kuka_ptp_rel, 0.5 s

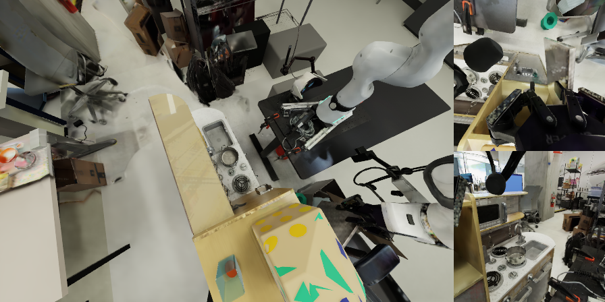R joints 43 7 7 -122 -9 134 42, 394 436 473, 14 2 -99, -23 97 -1, 42. Camera 761 194 986, -9 -26 -96, -93 36 -1

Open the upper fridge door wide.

PTP_REL {A1 0.70, A2 1.36, A3 0.57, A4 1.92, A5 -0.01, A6 -0.76, A7 0.37}
GRIP(41.8)
